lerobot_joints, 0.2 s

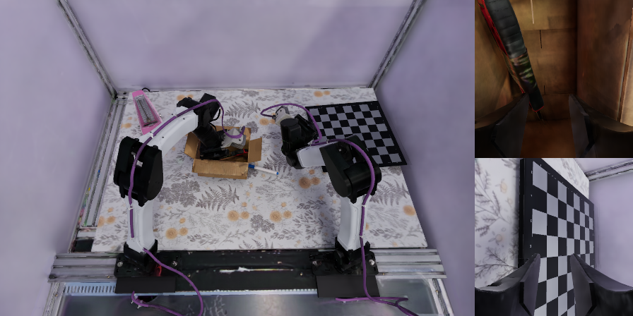R joints 22 117 57 32 45 -44, 477 -257 83, 85 -42 -31, 6 -53 85, 34. L joints -26 117 97 -65 28 69, 342 92 98, -13 -45 -88, -99 13 8, 41. Camera -169 14 958, 51 1 -86, 0 -100 -1
{"right_j1.pos": 22.4, "right_j2.pos": 116.9, "right_j3.pos": 57.0, "right_j4.pos": 32.5, "right_j5.pos": 45.4, "right_j6.pos": -43.6, "right_grip.pos": 41, "left_j1.pos": -25.7, "left_j2.pos": 116.9, "left_j3.pos": 97.0, "left_j4.pos": -65.4, "left_j5.pos": 27.7, "left_j6.pos": 69.4, "left_grip.pos": 49}

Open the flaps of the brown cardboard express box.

{"right_j1.pos": 22.4, "right_j2.pos": 116.9, "right_j3.pos": 57.0, "right_j4.pos": 32.5, "right_j5.pos": 45.4, "right_j6.pos": -43.6, "right_grip.pos": 41, "left_j1.pos": -25.6, "left_j2.pos": 116.5, "left_j3.pos": 99.3, "left_j4.pos": -66.6, "left_j5.pos": 29.0, "left_j6.pos": 70.5, "left_grip.pos": 82}
